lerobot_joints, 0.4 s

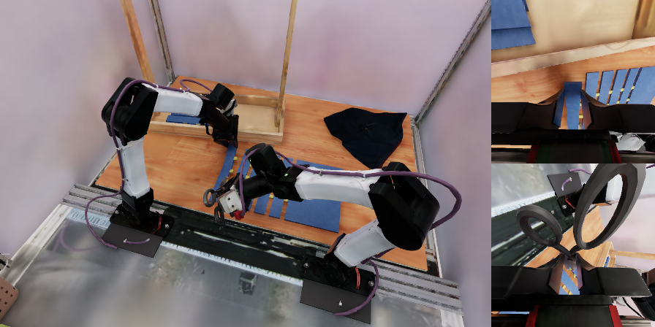R joints 66 77 40 -1 -38 -80, 84 62 125, -30 82 -48, 42 57 71, 26. L joints -23 102 66 -22 4 -27, 362 122 45, 43 -27 -86, 0 -96 30, 36. Camera -325 -133 810, 61 18 -77, 28 -96 0
{"right_j1.pos": 65.7, "right_j2.pos": 76.8, "right_j3.pos": 39.9, "right_j4.pos": -1.2, "right_j5.pos": -37.6, "right_j6.pos": -80.4, "right_grip.pos": 29, "left_j1.pos": -22.6, "left_j2.pos": 102.4, "left_j3.pos": 65.5, "left_j4.pos": -22.5, "left_j5.pos": 4.5, "left_j6.pos": -27.5, "left_grip.pos": 40}

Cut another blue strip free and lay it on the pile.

{"right_j1.pos": 62.5, "right_j2.pos": 77.5, "right_j3.pos": 40.7, "right_j4.pos": -2.3, "right_j5.pos": -40.4, "right_j6.pos": -83.3, "right_grip.pos": 0, "left_j1.pos": -22.6, "left_j2.pos": 102.4, "left_j3.pos": 65.5, "left_j4.pos": -22.6, "left_j5.pos": 4.5, "left_j6.pos": -27.7, "left_grip.pos": 22}
